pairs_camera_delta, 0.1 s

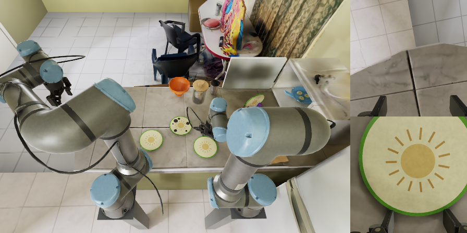R 201 118 1125, -1 57 82, -92 -34 22, 66. L -549 -79 966, -1 57 82, 16 -81 56, 79. Camera 997, 1 -57 -82

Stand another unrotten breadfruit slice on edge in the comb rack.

R: position x=-5 y=+9 z=-7 rotation rx=+0.0 ry=+0.1 rz=+0.0 grip=-1 | L: position x=+0 y=+0 z=+0 grip=+1
